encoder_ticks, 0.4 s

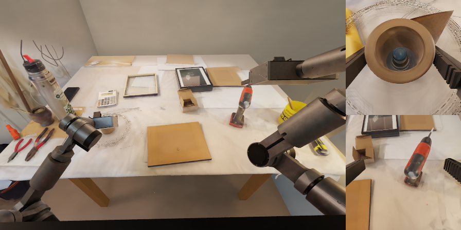R joints 166 -110 -74 -112 -33 130 -28, 580 -290 300, 76 0 -65, 0 -100 0, 92. L joints -112 -86 129 -115 14 101 -44, 637 323 42, 66 11 -75, 16 -99 0, 63. Torso joints 618. Base. Head 0 45. Camera 144 4 573, 72 -1 -69, -2 -100 -1
3933,793,1201,769,1675,3524,1728,92,774,1074,3518,743,2205,3192,1552,63,618,0,0,2048,2048,2560

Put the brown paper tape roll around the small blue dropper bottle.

3933,793,1201,769,1675,3524,1728,92,780,1076,3518,746,2208,3183,1550,50,618,0,0,2048,2048,2559
